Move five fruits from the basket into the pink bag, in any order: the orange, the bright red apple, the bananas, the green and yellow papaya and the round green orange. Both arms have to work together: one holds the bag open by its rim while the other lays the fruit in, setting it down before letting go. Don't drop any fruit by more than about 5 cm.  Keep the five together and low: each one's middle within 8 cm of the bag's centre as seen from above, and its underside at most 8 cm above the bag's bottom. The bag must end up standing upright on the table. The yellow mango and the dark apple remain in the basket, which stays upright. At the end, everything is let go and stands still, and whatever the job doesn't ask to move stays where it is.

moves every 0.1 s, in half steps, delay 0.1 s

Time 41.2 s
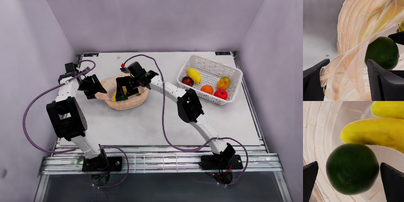C559 R449716384420560504552566554083 L423712384536582544583450525052

R530360526521508519500
R524334532528510528500
R547348539526514526500
R571360543525518522500
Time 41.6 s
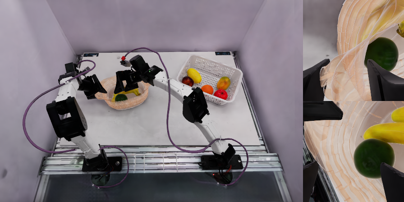C559 R450699382415552507545567559083 L423712384536582544583450525052

R597388549517520509500
R608408556512522501500
R613442554509520493500
R617480540501518484500
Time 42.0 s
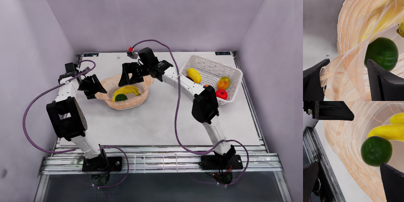C559 R461686386413548514546566559083 L423712384536582544583450525052

R622506531497514480500
R622510527497514480500
R624504527499514480500
R624494527501514482500
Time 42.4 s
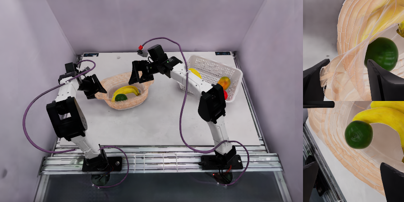C559 R476691389419557514555564553083 L423712384536582544583450525052

R623490525501512482500
R623494523501512482500
R625500521499512480500
R625504517498512478500
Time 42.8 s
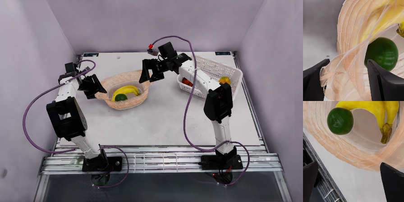C559 R488691391423562516560562550083 L423712384536582544583450525052

R625504517498510478500
R625504513498510478500
R626504511498510478500
R628502511500510478500
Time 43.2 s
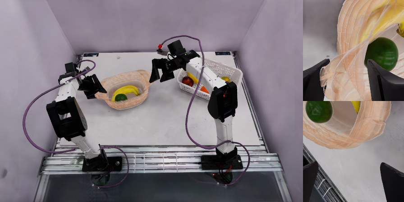C559 R502695394429569515567559545083 L423712384536582544583450525052

R628502509500510478500
R628504507498510478500
R628508505496510476500
R630510505496510476500
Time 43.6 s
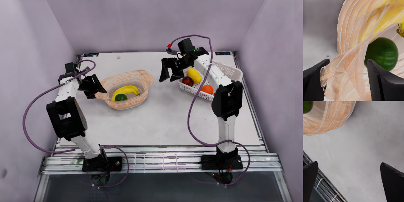C559 R516697395434574514572556541083 L423712384536582544583450525052

R630508505496510474500
R630508509498510474500
R630510511498510472500
R629510513498510472500
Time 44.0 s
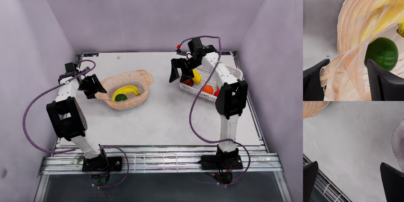C559 R530699396439578513576553537083 L423712384536582544583450525052

R629514513496510470500
R631522513494510470500
R634532511490510467500
R634536507488510467500
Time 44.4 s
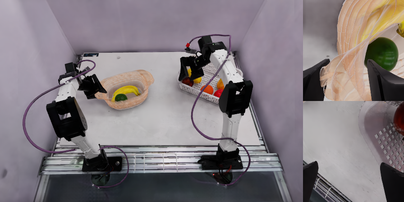C559 R543699398445583514581548534083 L423712384536582544583450525052

R634532505488510467500
R634528503488510467500
R634524501490508471500
R634524499492506475500
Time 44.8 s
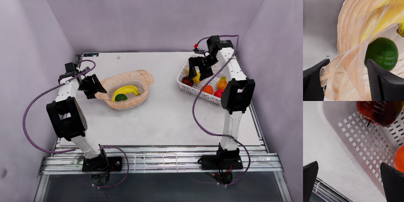C559 R559703401454588513586541530083 L423712384536582544583450525052

R629524497491506479500
R619522494493504481500
R603518495493502483500
R579514489493502483500
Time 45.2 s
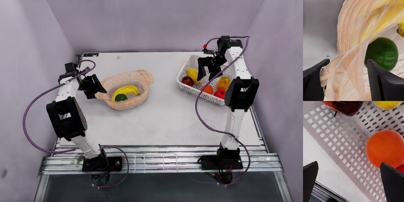C559 R570706402456589513588539528083 L423712384536582544583450525052

R569510491495502486500
R565510486493502485500
R567510489493504485500
R569510489493504485500
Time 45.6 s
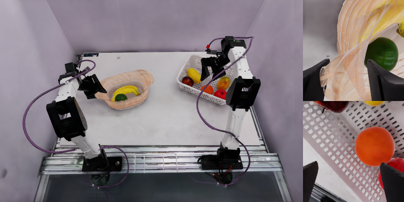C559 R574706403457589513588538529083 L423712384536582544583450525052

R567510489493504485500
R563508486493504487500
R563508488493504487500
R561508486493504487500
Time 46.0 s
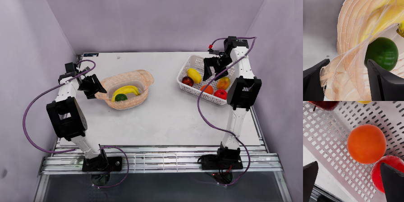C559 R577707403458590513588537529083 L423712384536582544583450525052

R555508486493504487500
R549508485493504487500
R543506485493504487500
R543506485491504487500
